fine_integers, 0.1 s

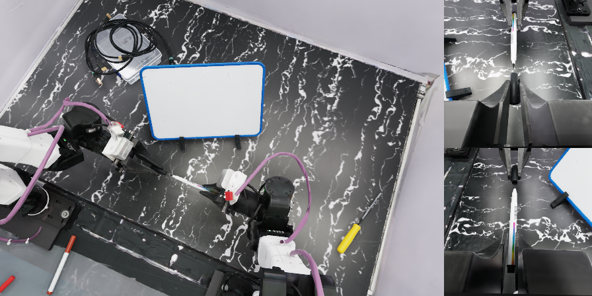R 192 -86 80, -1 99 -16, 100 1 0, 9. L 189 47 84, 1 -99 -16, -100 -1 2, 13. Camera 84 -164 822, 28 11 -95, 39 -92 1
19193,-8629,7969,-13258,-13298,-11217,881,18927,4730,8402,13435,-13075,11186,1336

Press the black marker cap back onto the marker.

19187,-8629,7971,-13257,-13298,-11217,0,18959,4084,8518,13408,-13069,11198,0
